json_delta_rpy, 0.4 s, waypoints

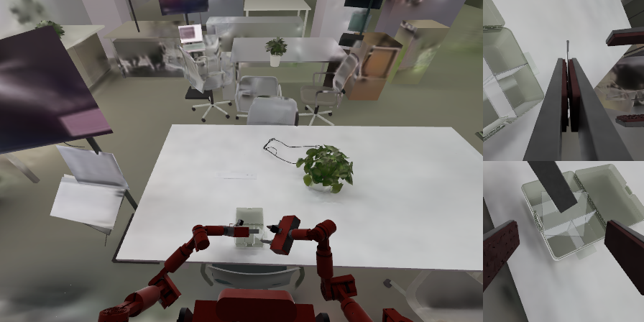R 436 -74 164, 37 55 -75, 89 -43 12, 68. L 463 -26 139, 26 -84 -48, -43 -54 72, 1. Camera -63 16 1156, 71 3 -71, 3 -100 -1

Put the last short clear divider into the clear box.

{"right": {"position": {"x": 40.6, "y": -18.7, "z": -20.0}, "rotation": {"roll": 11.3, "pitch": 17.9, "yaw": -19.5}, "grip": 0.47}, "left": {"position": {"x": 9.3, "y": 20.3, "z": -5.0}, "rotation": {"roll": 13.3, "pitch": -11.0, "yaw": -20.3}, "grip": 0.00}}
